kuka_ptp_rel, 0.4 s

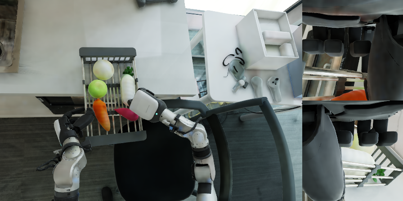R joints -97 -52 25 38 -75 -49 16, 486 -102 59, 56 -11 -82, -41 -90 -16, 5, tips -7 -97 191, -11 -120 199, 2 -82 117, 27 -85 124, 49 -87 125. L joints -94 41 -25 42 -80 56 32, 505 97 55, 71 -63 -31, -38 -71 59, 9, tips -30 -91 198, -31 -112 204, -24 -74 121, -47 -79 116, -69 -87 112. Camera 343 112 845, 15 -31 -94, -30 -92 26

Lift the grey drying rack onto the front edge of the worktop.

R: PTP_REL {A1 0.20, A2 -0.14, A3 -0.02, A4 -0.16, A5 -0.13, A6 0.12, A7 -0.29}
R: GRIP(0.0)
L: PTP_REL {A1 0.10, A2 -0.25, A3 0.49, A4 -0.01, A5 0.51, A6 0.14, A7 -0.01}
L: GRIP(0.0)
